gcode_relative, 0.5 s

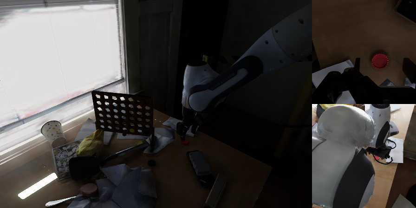R 666 -26 48, 1 -1 -100, 9 100 -1, 68. Camera 285 591 653, 58 -62 -53, -72 -69 1

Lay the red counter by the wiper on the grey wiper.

G91 G1 X-1.0 Y0.4 Z-15.0 A0.2 B0.0 C0.1 S68.2
